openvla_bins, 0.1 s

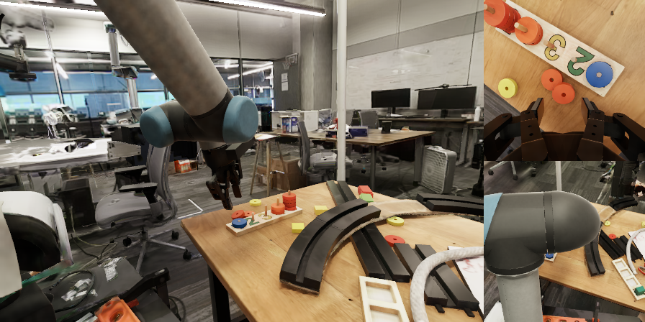R -24 97 666, 25 89 38, -43 45 -79, 47. Camera 302, -5 -97 -22

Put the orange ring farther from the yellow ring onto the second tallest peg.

128 130 128 128 128 128 142
